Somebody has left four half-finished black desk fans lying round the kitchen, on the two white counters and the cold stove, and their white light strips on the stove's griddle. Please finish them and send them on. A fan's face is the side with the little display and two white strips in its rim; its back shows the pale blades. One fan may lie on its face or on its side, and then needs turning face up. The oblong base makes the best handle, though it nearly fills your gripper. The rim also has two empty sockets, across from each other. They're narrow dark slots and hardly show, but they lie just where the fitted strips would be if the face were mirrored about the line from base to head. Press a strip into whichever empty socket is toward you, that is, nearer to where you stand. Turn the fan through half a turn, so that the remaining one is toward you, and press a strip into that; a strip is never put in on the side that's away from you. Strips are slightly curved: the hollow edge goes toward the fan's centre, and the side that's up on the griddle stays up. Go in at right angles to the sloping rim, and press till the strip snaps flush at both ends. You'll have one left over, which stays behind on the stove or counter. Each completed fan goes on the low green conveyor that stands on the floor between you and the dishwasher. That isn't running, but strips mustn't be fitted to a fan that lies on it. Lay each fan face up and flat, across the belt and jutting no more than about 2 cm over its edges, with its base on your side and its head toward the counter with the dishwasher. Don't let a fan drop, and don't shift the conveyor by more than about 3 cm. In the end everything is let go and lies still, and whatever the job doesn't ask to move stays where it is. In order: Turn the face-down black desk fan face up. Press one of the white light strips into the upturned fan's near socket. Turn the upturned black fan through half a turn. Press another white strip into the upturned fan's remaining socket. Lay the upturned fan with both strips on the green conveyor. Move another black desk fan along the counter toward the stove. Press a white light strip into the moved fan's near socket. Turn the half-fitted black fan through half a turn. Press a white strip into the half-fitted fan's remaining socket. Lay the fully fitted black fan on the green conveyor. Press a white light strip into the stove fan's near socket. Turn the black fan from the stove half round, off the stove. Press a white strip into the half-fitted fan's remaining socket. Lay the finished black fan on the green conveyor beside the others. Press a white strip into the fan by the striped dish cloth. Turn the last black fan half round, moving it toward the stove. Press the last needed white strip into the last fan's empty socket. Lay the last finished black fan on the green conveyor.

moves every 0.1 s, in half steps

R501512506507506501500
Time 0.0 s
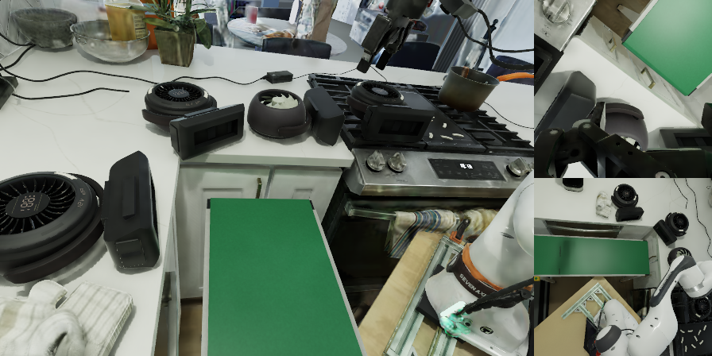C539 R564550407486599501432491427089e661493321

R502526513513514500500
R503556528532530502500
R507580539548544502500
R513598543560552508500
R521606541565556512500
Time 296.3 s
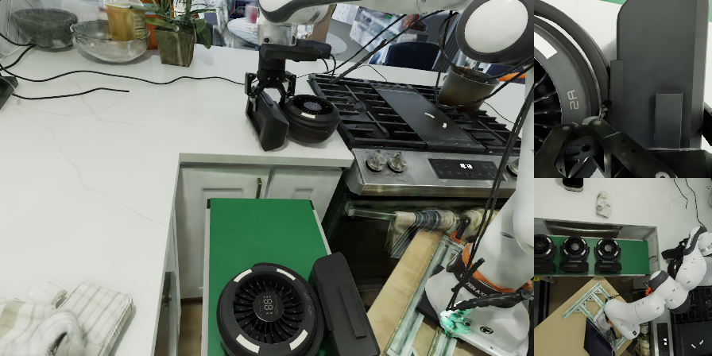C539 R517599441508597476405500469077e599512377

R496510500
R496510500
R496510500
R499506498497498499514
R502500499497498499512
R504496498497498499512
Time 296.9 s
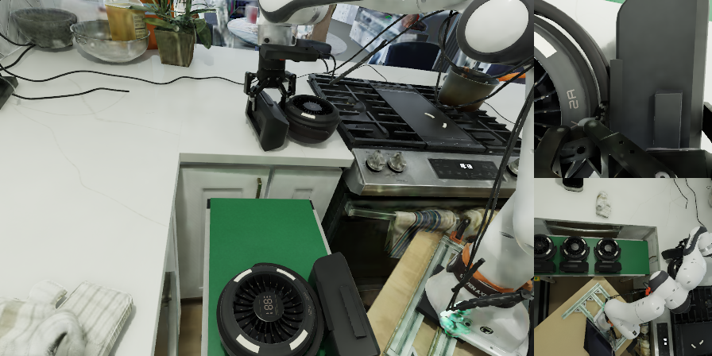C539 R517599441507597476405500468086e599512377

R507492496497500499506
R503486501
R496480505
R493444513
R490410521
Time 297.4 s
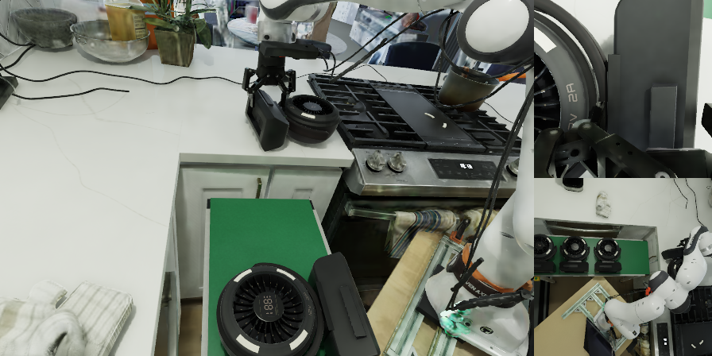C539 R516596442506597477405499468089e600512377

R506374524497504495460
R518354527497508495460
R556368530500516491460
R590386531502522490460
R636428534503526489468
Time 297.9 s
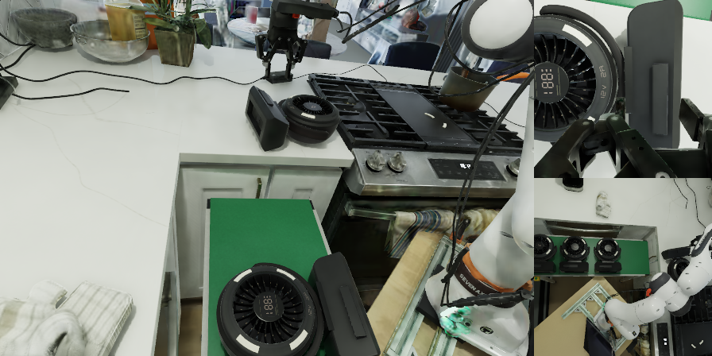C539 R522573449504598479404498473050e603509377

R668460535503528489478
R693484530504530487488
R701498528505530488500
R701502523506528490500
R699502520505526493500
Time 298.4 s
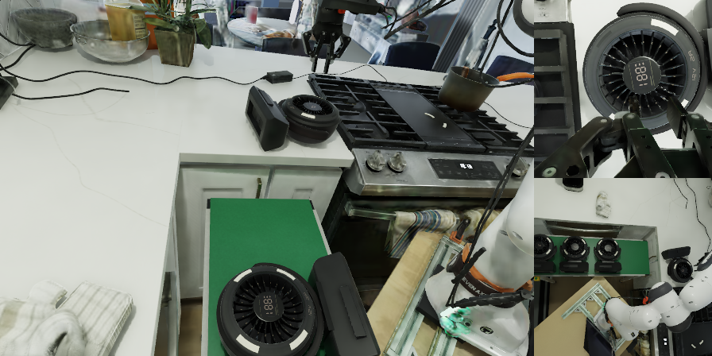C539 R553569459504598483400502492033e617500371

R697500521505524493500
R695500522506524495500
R692500523506524495500
R688498525506524495500
R687498528506522495500
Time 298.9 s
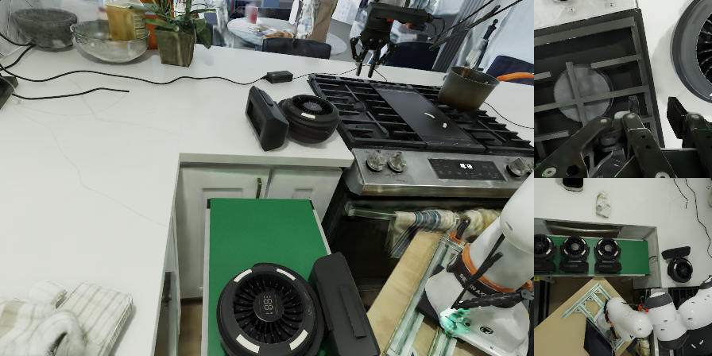C539 R588570466502599487400504508033e629494363

R685496529506522495500
R685496532506522495500
R683496532506524495500
R679504534506524495500
R677512535505524497500
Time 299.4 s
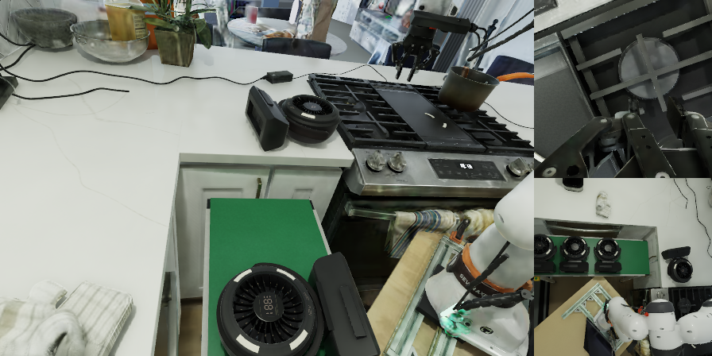C539 R622571474501600492403503525033e637492360

R673526535505524497500
R669538537504524495500
R664556540504524495500
R659570543503524496500
R658580545502524499500
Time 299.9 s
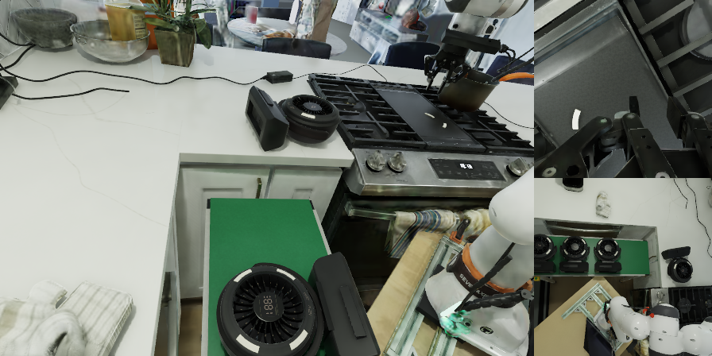C539 R654579480501600497408502540033e641493363

R655586549502524499500
R656586551503524501500
R657584552503524501500
R625584546500518500500
R593582542500514500500
